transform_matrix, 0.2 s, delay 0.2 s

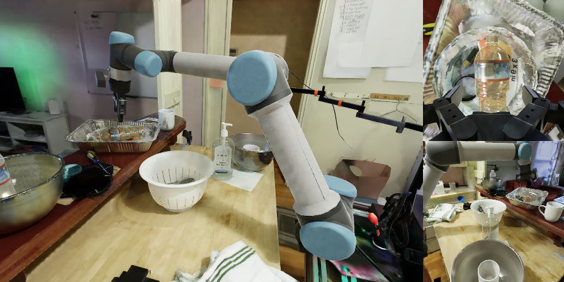R 794 -101 294, 25 -10 -96, 66 -71 25, 85. Camera 247 613 529, 20 -91 -37, -97 -23 4
matrix: 0.710 0.658 0.253 0.794 0.695 -0.712 -0.099 -0.101 0.115 0.246 -0.963 0.294; gripper: 0.085

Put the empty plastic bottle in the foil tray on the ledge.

matrix: 0.710 0.659 0.250 0.747 0.695 -0.712 -0.097 -0.095 0.114 0.242 -0.964 0.344
